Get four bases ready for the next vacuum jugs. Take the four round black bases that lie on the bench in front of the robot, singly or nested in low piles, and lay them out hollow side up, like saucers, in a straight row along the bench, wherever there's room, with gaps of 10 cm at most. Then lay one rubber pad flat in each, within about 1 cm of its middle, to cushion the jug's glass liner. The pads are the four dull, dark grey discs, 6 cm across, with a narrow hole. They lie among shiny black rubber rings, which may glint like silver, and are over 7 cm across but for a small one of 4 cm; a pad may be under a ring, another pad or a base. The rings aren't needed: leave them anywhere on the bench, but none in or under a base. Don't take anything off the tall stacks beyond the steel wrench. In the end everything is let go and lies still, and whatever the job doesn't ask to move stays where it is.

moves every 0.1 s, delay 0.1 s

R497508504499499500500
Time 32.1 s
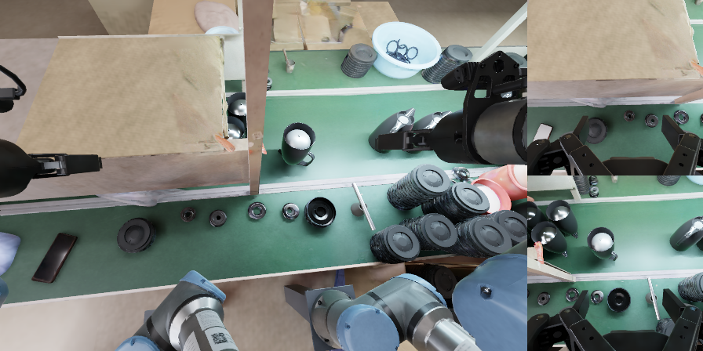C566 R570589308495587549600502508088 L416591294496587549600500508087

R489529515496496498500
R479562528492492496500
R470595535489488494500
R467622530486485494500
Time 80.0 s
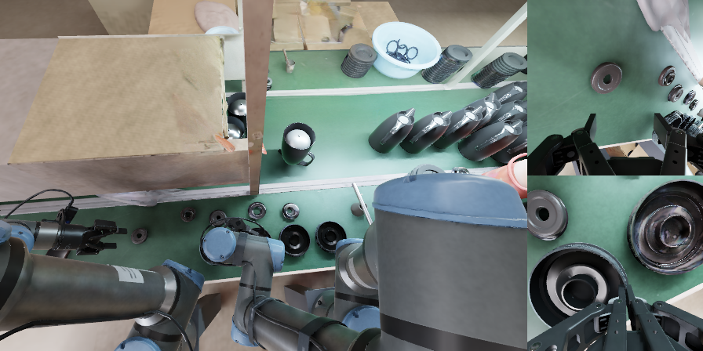C566 R478707261500600500591500458003 L385700274561579505562449559071

L503523503490493515500
L503524503489490518500
L503522504490488520500
L503519505491486522500
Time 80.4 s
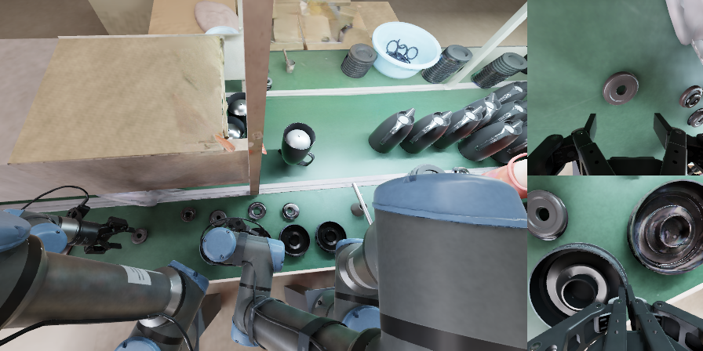C566 R478707261500600500591500458003 L386709275542591499563471572071

L503515506494485522500
L502511506496485522500
L502506505498485520500
L502502505500486518500
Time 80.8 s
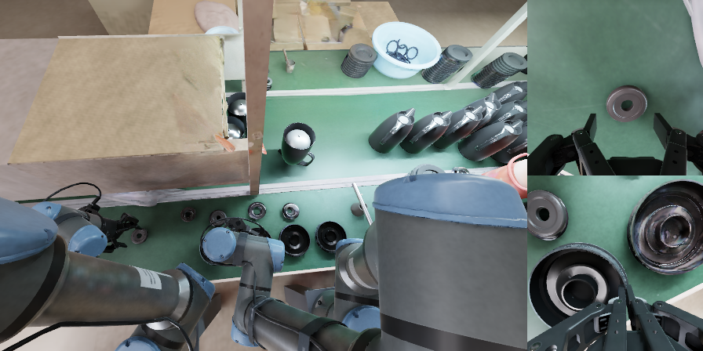C566 R478707261500600500591500458003 L386713278516599497553493584071

L502499504501487515500
L502498503502490512500
L502498502501494507500
L501499500501497503500
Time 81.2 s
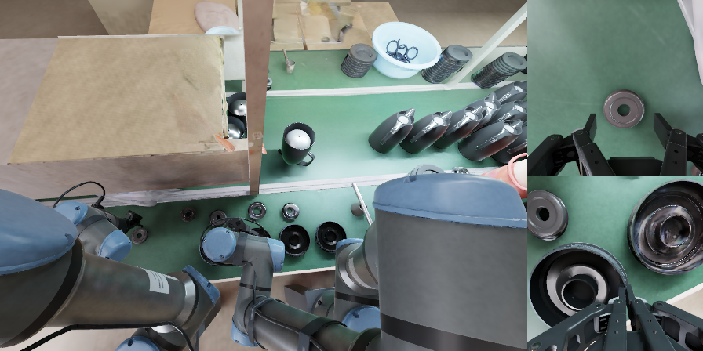C566 R478707261500600500591500458003 L387713279501600500542500591071

hold
hold
hold
hold
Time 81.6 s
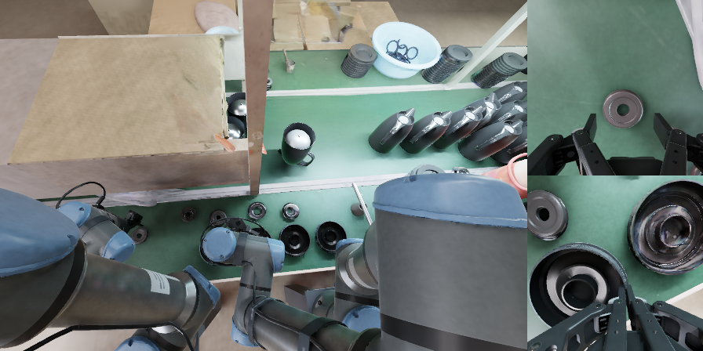C566 R478707261500600500591500458003 L387713279500600500541500591071

L500504500500500500512
L500508500500500500512
R500503500 L500513500500500500511
R500507500 L501514499
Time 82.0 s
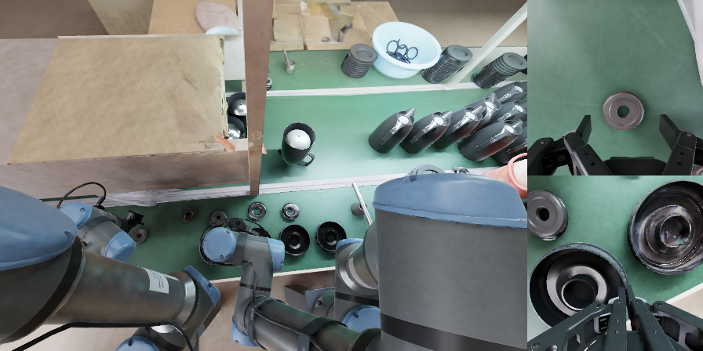C566 R478707261500600500591500458003 L387715279500600500541500591083

R500511500 L501515499
R501514500 L501514499
R501514500 L501513500
R501514500 L501511499
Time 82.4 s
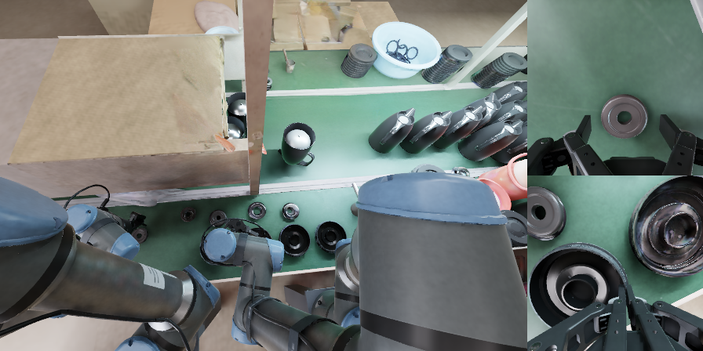C566 R478712261500600500591500458003 L387720279500600500541500591083

R501512500 L501507499
R501511500 L501503500
R501507500 L500501500499500500460
R501503500 L500501500499500500460
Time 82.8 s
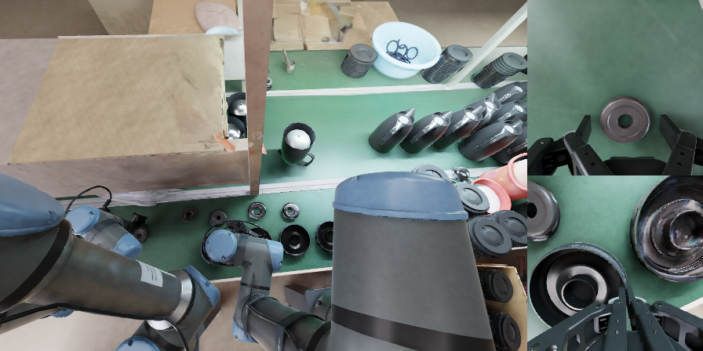C566 R478715261500600500591500458003 L387721279500600500541500591081

R501501500500500500523 L500501500500500500460
R501501500500500500523 L501501500500500500460
R500500500500500500522 L501500500500500500460
R500501500500500499509 L500500500500500499460
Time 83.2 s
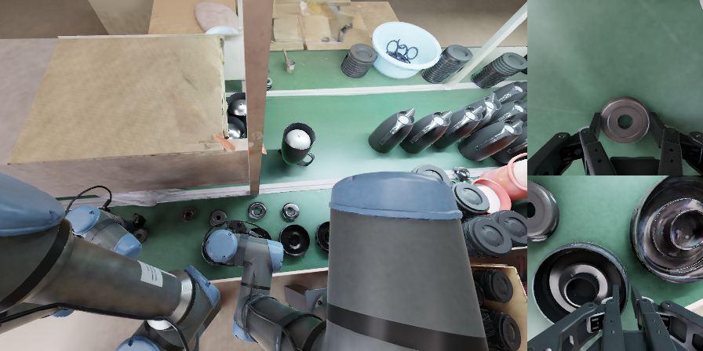C566 R478715261500600500591501458026 L387721279499600500541500591061

R501497500 L500497500500500499460
R500493500 L500493500
R500488500500500501505 L500489500
R499486500500500501505 L500486500
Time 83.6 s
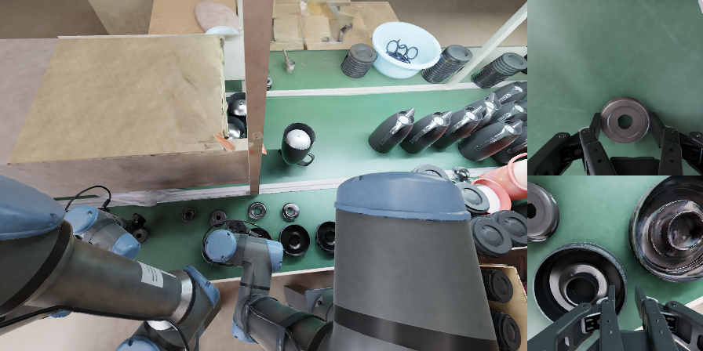C566 R478712261500600500591500458029 L387719279501600500541500591061

R499485500500500500536 L500485500
R500485500500500500532 L499485500
R500486500500500500540 L499488500
R500488500500500500540 L499490501
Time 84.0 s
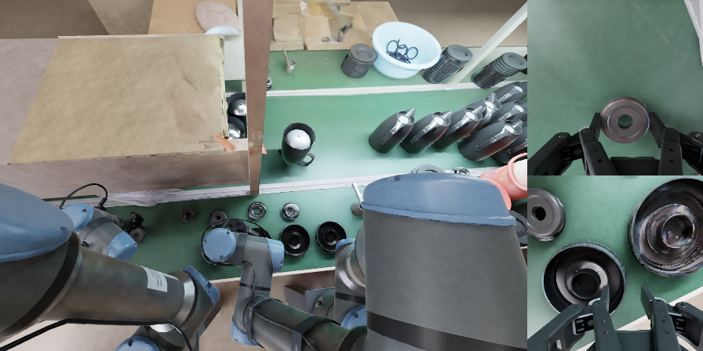C566 R478707261500600500591500458060 L387714279501600500541500591061

R500493500500500500534 L499494501
R499497500500500500521 L499497501
R499499500500500500508
hold
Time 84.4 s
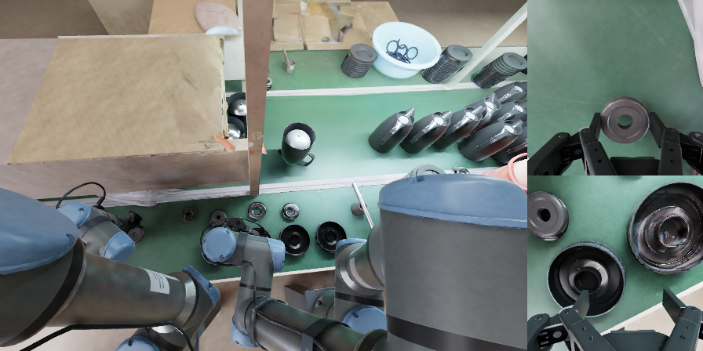C566 R478706261501600500591500458088 L387713279501600500541500591061

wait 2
R503500505
R513501519500502501500
R529503537500504501500
R546505552500507500500
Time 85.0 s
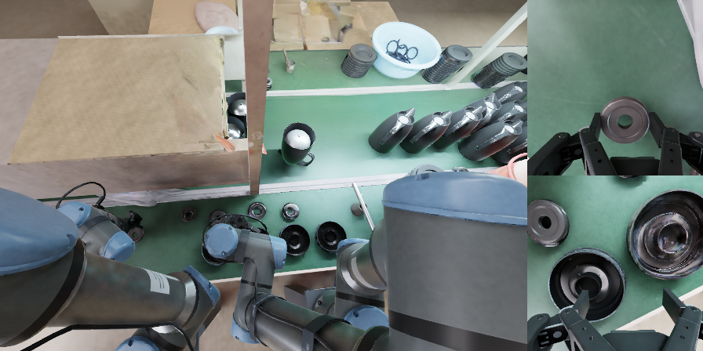C566 R482706268499600501590501456088 L387713279500600500541500591061

R561507559499508499500
R574507561499509499500
R584508557499509500500
R587507548500509500500
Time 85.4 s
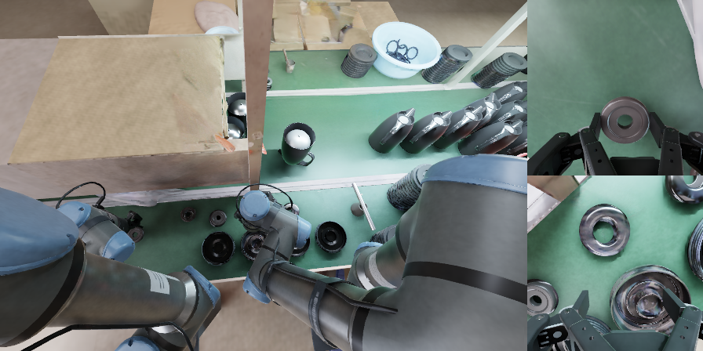C566 R510709293500600500583500445088 L387713279500600500541500591061

R586507538500509500500
R576506526500508500500
R561505516500506500500
R539504508500504500500
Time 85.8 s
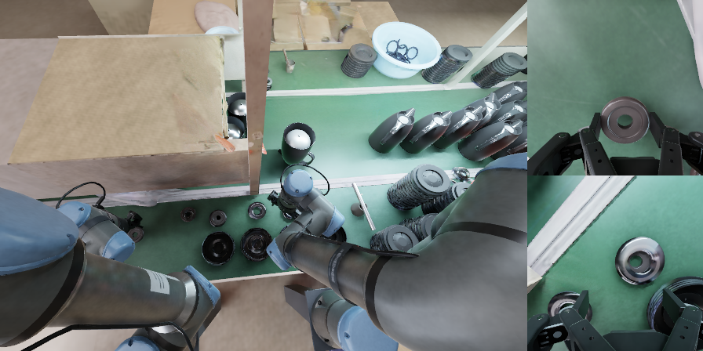C566 R534710303500600500578500437088 L387713279500600500541500591061

R518502503
R505502500
hold
hold
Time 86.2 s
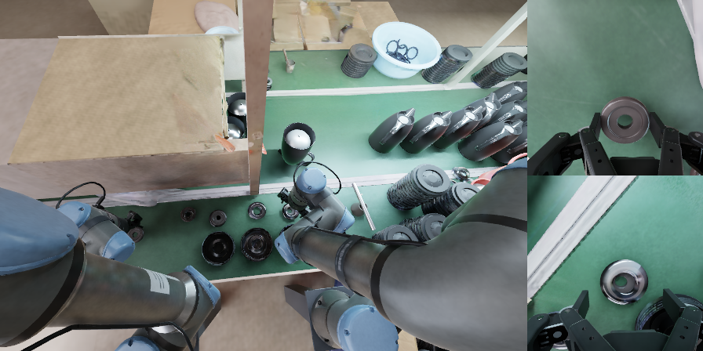C566 R538711304500600500577500436088 L387713279500600500541500591061

hold
L506499501
L522498506
L546497510
L569496511
L586495507
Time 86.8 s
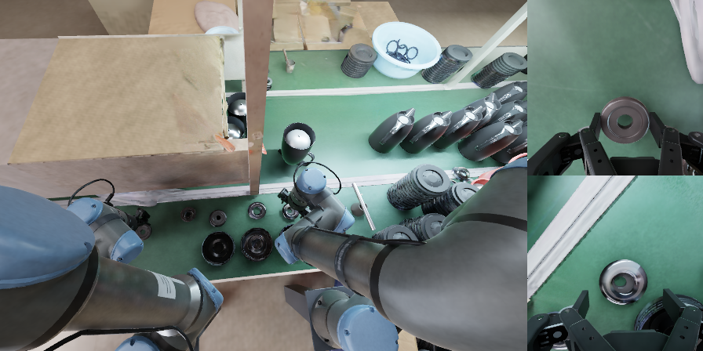C566 R538711304500600500577500436088 L405712283500600500541500591061

L596494500
L601494489
L599495478
L591496469
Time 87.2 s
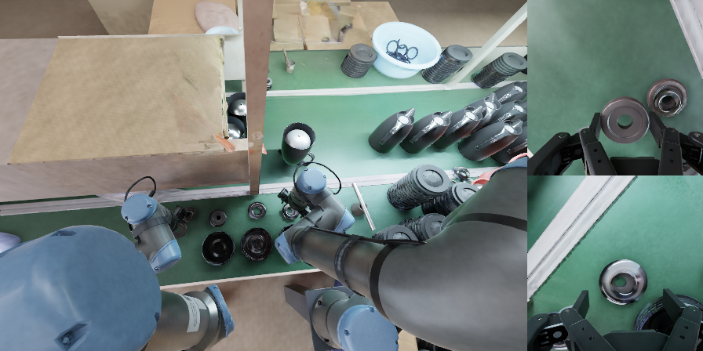C566 R538711304500600500577500436088 L441710280500600500541500591061

L578497464
L564497463
L546498468
L528499478
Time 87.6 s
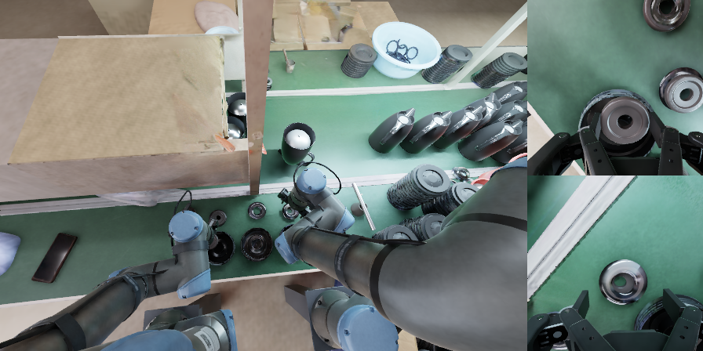C566 R538711304500600500577500436088 L462709270500600500541500591061

L511501489
L503501496
hold
hold
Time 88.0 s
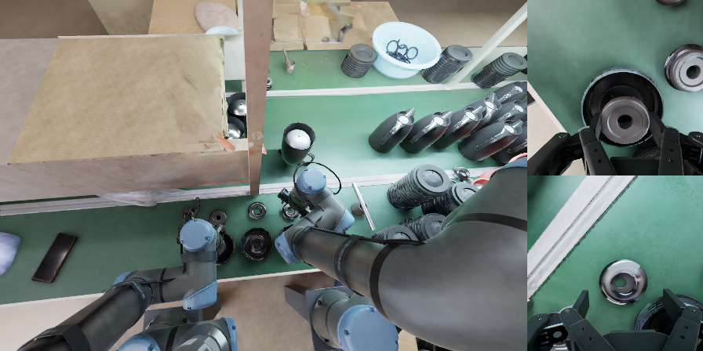C566 R538711304500600500577500436088 L465709267500600500541500591061

hold
R500504500
R500508501
R501512501 L500503499
R501514501 L500506499
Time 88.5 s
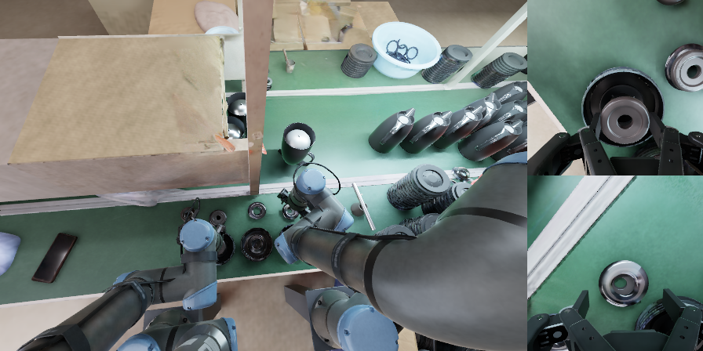C566 R538713304500600500577500436088 L465709267500600500541500591061

R500514501 L500510500
R500514500 L501512500
R500509500 L501509499
R500508500 L501508499
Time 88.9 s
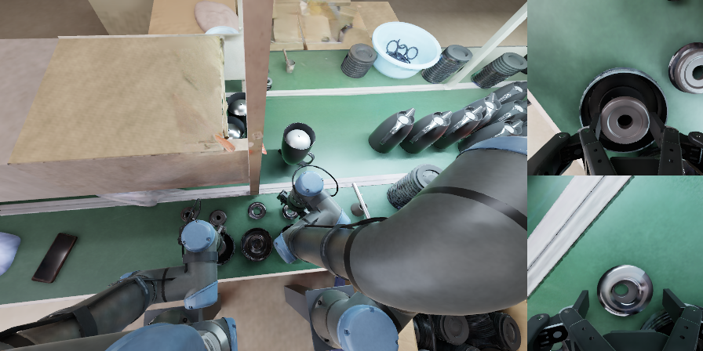C566 R538718304500600500577500436088 L465713267500600500541500591061

R500507500 L500508500
R500506500 L500507500
R500503500 L500506499
L500506500
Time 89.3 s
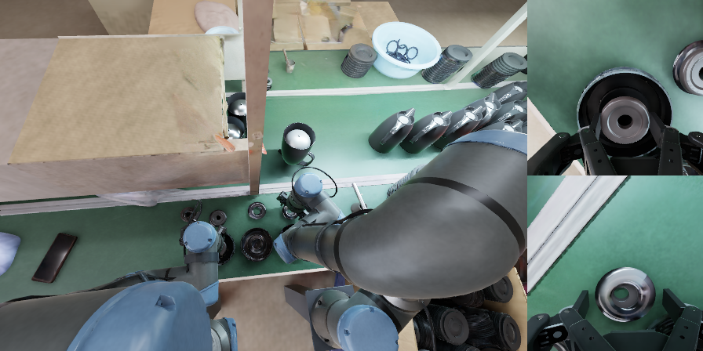C566 R538720304500600500577500436088 L465715267500600500541500591061

R500500500500500500460 L500506500500500500521
R500499500500500500460 L500502500500500500520
R500499500500500500460 L500500500500500500521
R500500500500500500460 L500500500500500500513
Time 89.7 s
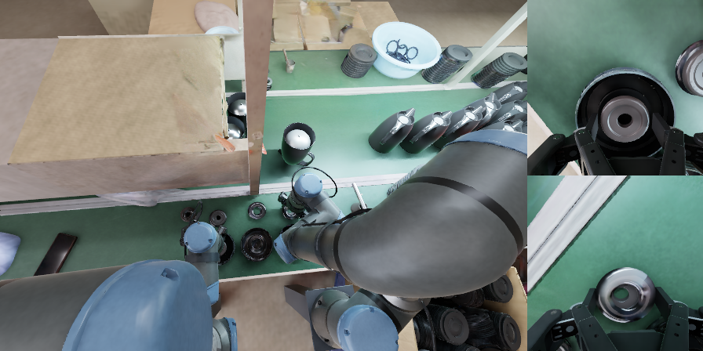C566 R538720304500600500577500436073 L465716267500600500541500591081

R500500501500500500460 L500497500
R500500501500500500460 L500494501
L500495501
R500497500 L500493501
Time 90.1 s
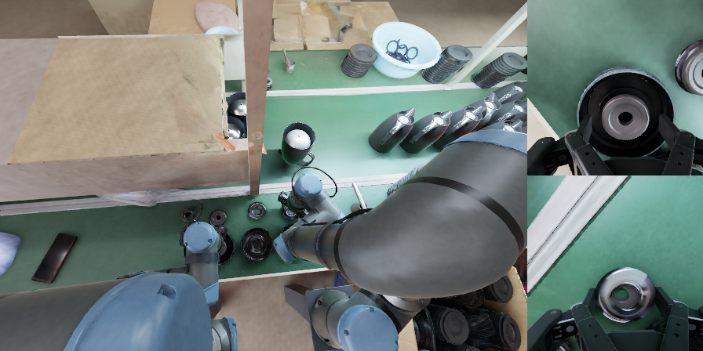C566 R538720304500600500577500436073 L465715267500600500541500591082

R500493500 L500491500
R500489500 L500487501
R499487500 L500487501
R499488501 L500488502
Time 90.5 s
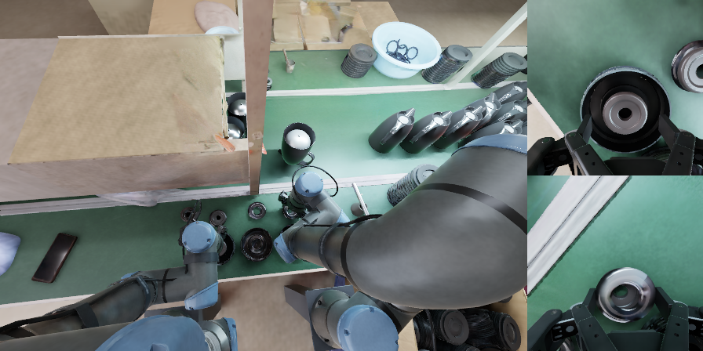C566 R539717304500600500577500436073 L465711267500600500541500591082

R499490501 L500490501
R499495501 L500495501
R500498500 L500498501
hold
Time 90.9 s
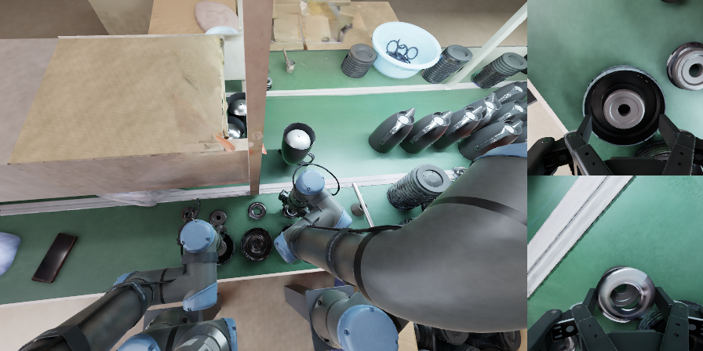C566 R538715304500600500577500436073 L465709267500600500541500591082

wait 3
R513498504
R541494509
R567490512
R563490509
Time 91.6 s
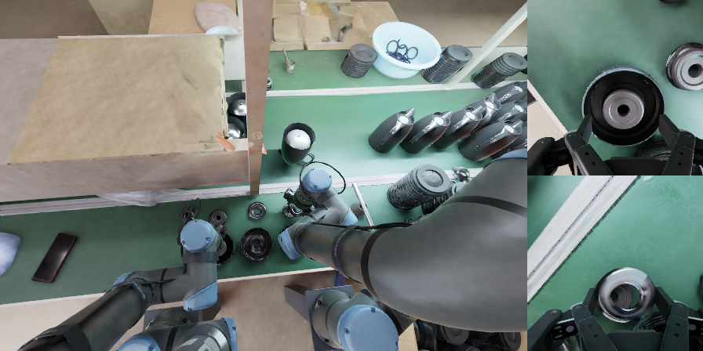C566 R554713307500600500577500436073 L465709267500600500541500591082

R534495504
R509498501
hold
hold
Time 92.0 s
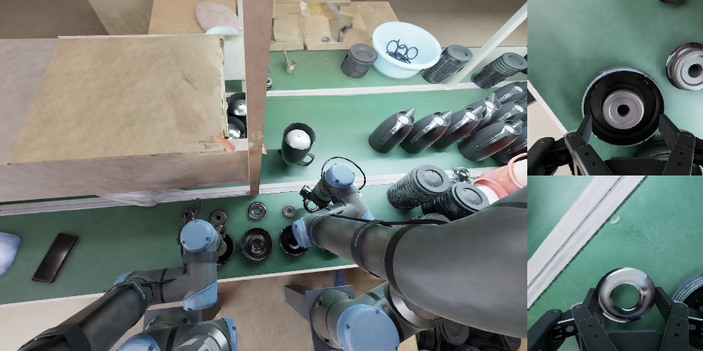C566 R559712308500600500577500436073 L465709267500600500541500591082

hold
L493500511500498500500
L475500539500493500500
L448501571500486500500
L425504586500482500500
L418506576499482500500
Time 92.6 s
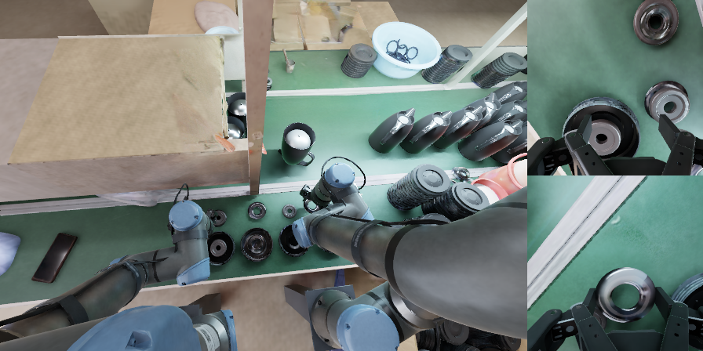C566 R559712308500600500577500436073 L449709287500600501528499596082

L436506550499487500500
L468503522500493500500
L492502504
hold
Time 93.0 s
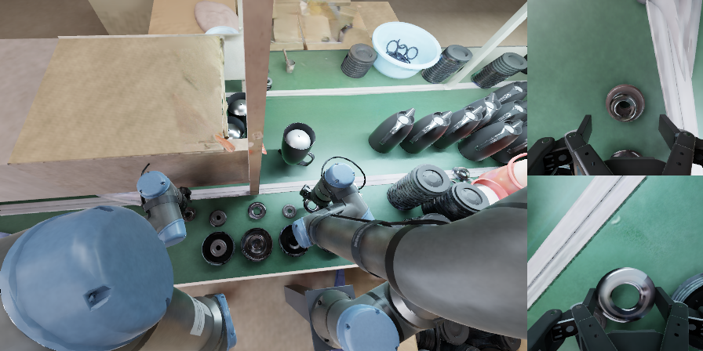C566 R559712308500600500577500436073 L433711299500600500516500599082

hold
hold
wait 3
L500503500499500500483
L500506501499500500483
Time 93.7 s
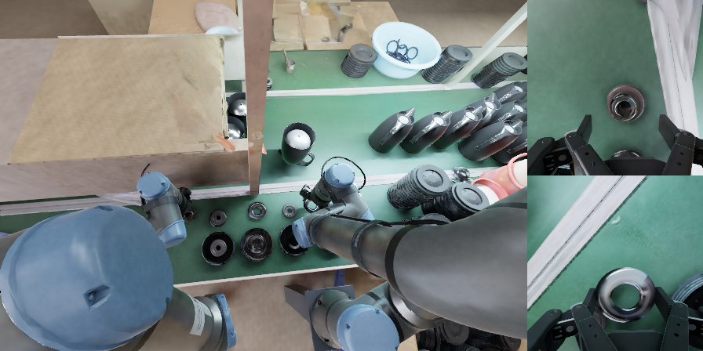C566 R559712308500600500577500436073 L433711299500600500516500599072

R500505500 L499510501500500500485
R500509500 L499511502
R500514500 L500512501
R500515499 L500512501
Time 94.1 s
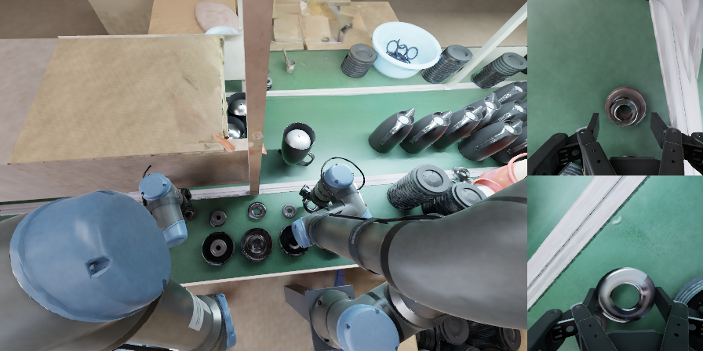C566 R559714309500600500577500436073 L433715299500600500516500599065

R500511499 L500508501
R500511499 L500506500
R501511499 L500505500
R501511498 L501505500
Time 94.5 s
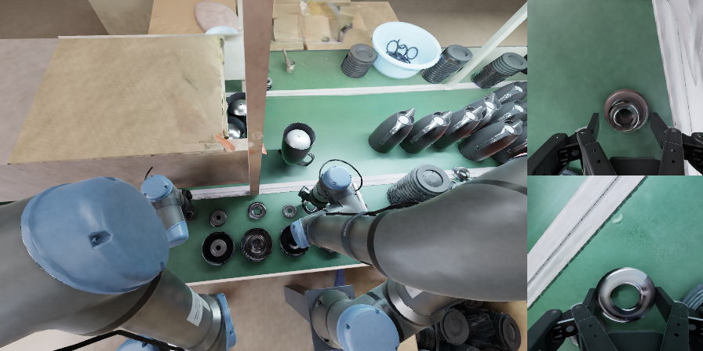C566 R559718309500600500577500436073 L432718300500600500516500599065

R501509498 L500503500
R501509499
R500508499
R500504499500500500515 L500500500500501500460
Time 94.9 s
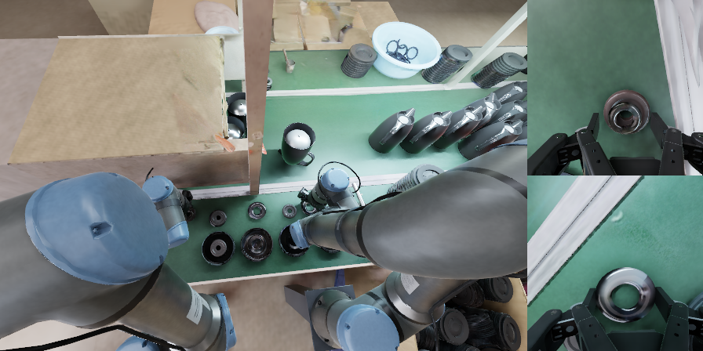C566 R559721308500600500577500436073 L432718300500600500516500599065

R500501499500500500515 L500500500500501500460
R501501499500500500515 L500500500500500500460
R501501499499500500508 L500500500500500500460
R501498499 L500500500500500500460
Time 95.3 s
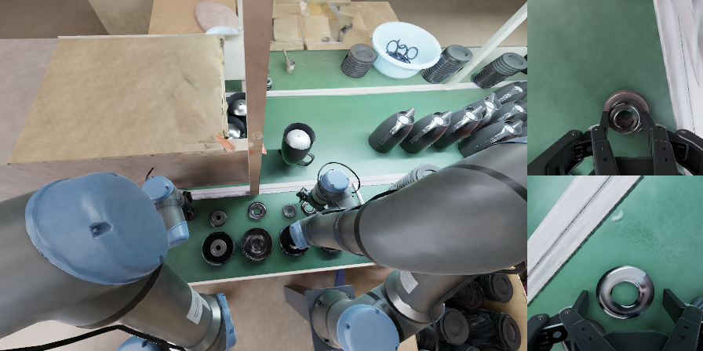C566 R559721308500600500577500436088 L432718300500600500516500599043

R501495499 L500500500500500500460
R500494501 L500500500500500500460
R500492501 L500497500
R500490501 L500494500
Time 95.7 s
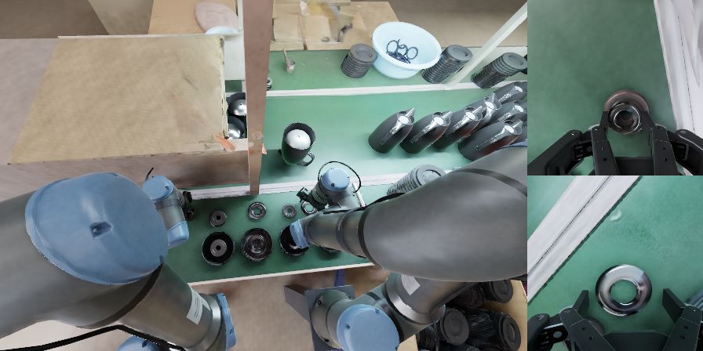C566 R559719308500600499577500436088 L433718299500600500517500599043

R500487501 L500489500
R500487501 L500487501
R500488501 L500487501
R500490500 L500489501
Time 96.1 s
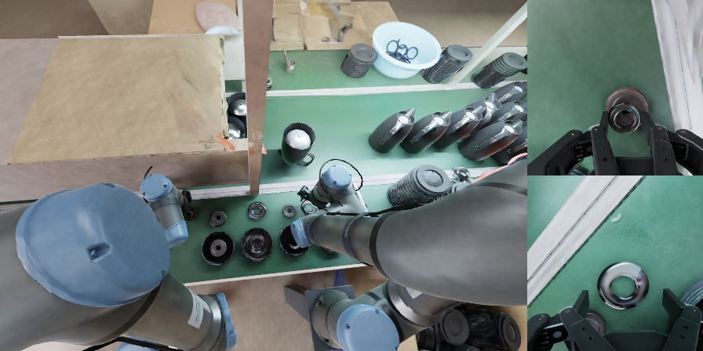C566 R559715308500600499577500436088 L433714299500600500517500599043

R500495500 L500493501
R500498500 L500497501
hold
hold
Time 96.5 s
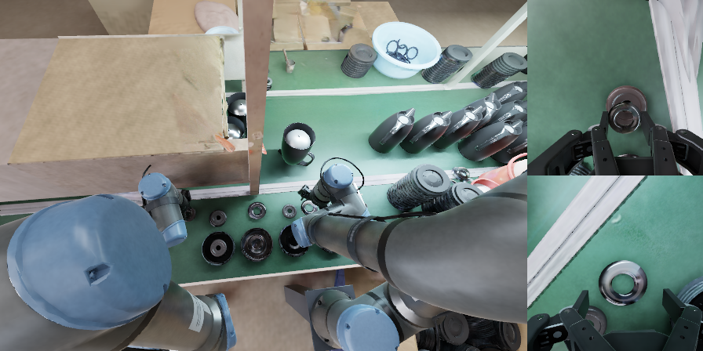C566 R559714308500600499577500436088 L433713299500600500517500599043

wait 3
L481498498
L446496489
L432496482
L456498486
L488499495
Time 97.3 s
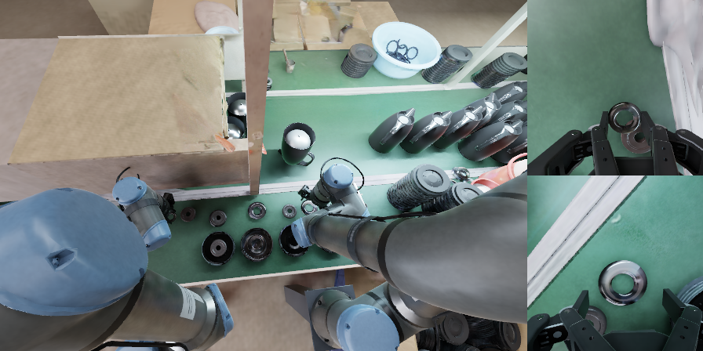C566 R559714308500600500577500436088 L415712294500600500517500599043

hold
hold
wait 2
R487499500
R458498496
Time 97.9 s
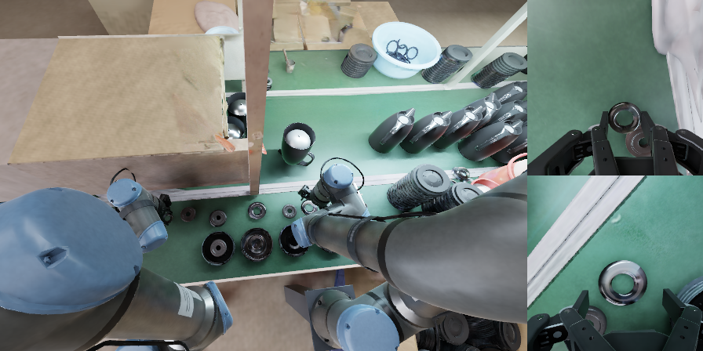C566 R559714308500600500577500436088 L415712294500600500517500599043

R432497490
R436498487
R466499492
R491500497
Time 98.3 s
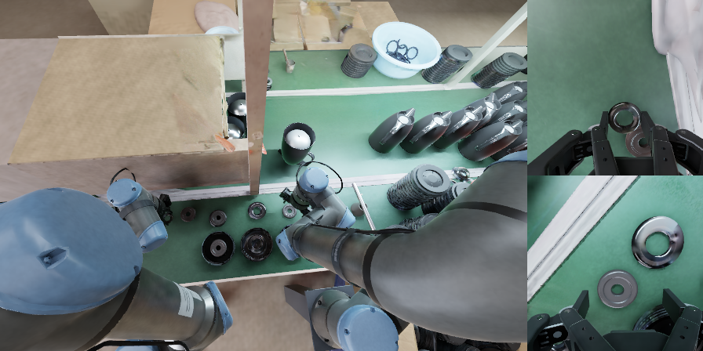C566 R538713304500600500577500436088 L415712294500600500517500599043

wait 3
R500504501
R499507501
R498512502
R497513502
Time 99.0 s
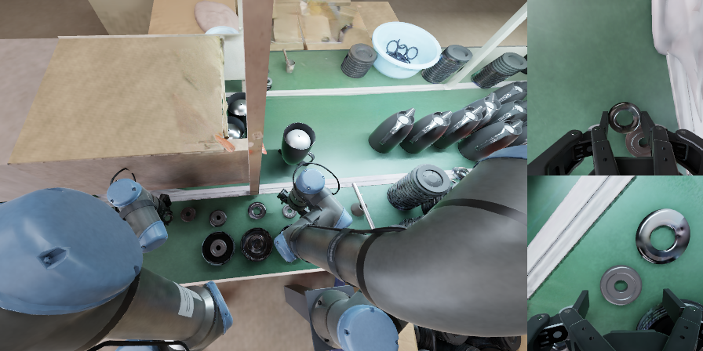C566 R538715304500600500577500436088 L415712294500600500517500599043

R497515502 L500504500
R498514501 L500507500
R499513500 L500512499
R499511500 L500513499
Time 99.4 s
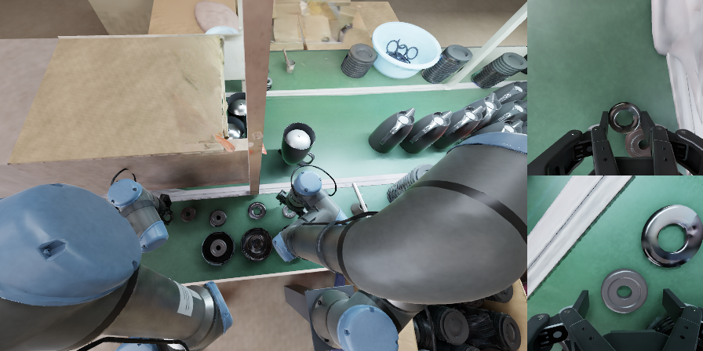C566 R537720305500600500577500436088 L415713295500600500517500599043

R499507500 L500515498
R500503500 L500514499
L500509499
R500500500501500500460 L500507499
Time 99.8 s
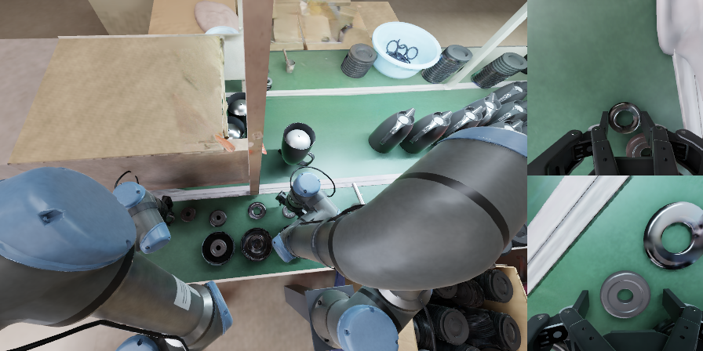C566 R537721305500600500577500436088 L415718295500600500517500599043

R500500500500500500460 L500507499
R500500500500500500460 L500507499500500500540
R499500501500500500460 L500503499500500500540
R500500500501500500460 L501501498499500500540
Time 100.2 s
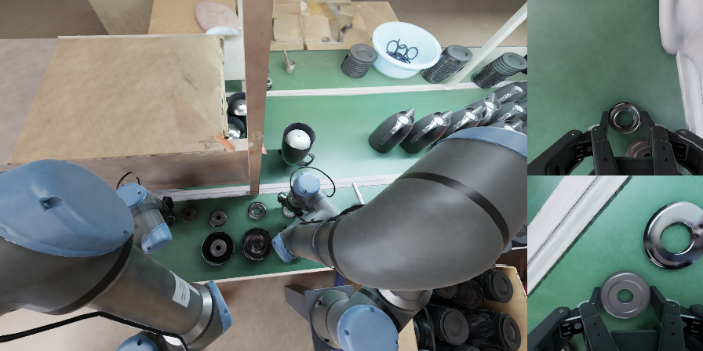C566 R537721305500600500577500436062 L415720295500600500517500599058

R500500500500500500460 L501501498499500500532
R500497499500500500460 L500498499500500500519
R500493500 L499494500500500500505
R500488500 L500490500
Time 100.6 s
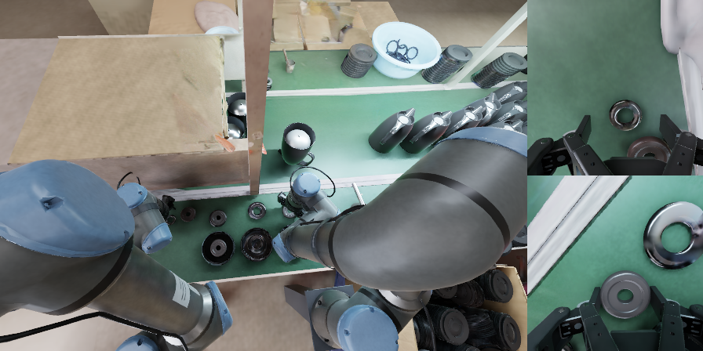C566 R537720305500600500577500436062 L415719294500600500517500599083

R500487500 L500488500
R500486501 L500487500
R500486501 L500487500
R500487501 L500489500
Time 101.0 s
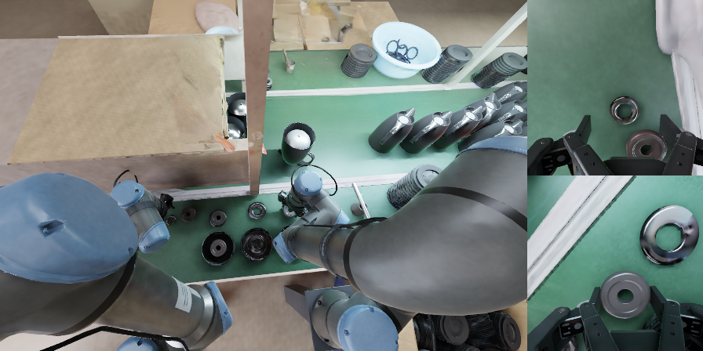C566 R537715305500600500577500436062 L415714294500600500517500599083

R500489501 L500491500
R500494501 L500496500
R500497501
hold
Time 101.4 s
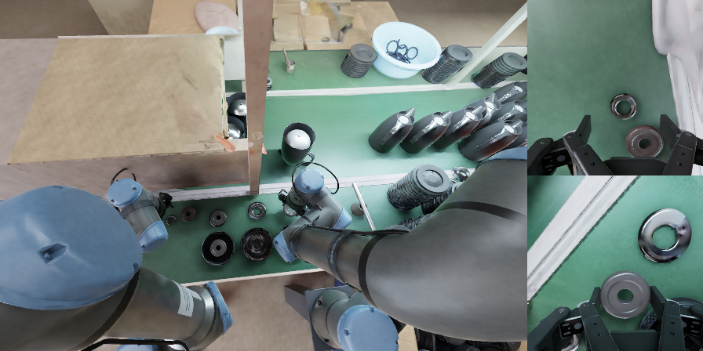C566 R537713305500600500577500436062 L415712294500600500517500599083

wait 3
R513497494
R546493478
R583488454
R599488434
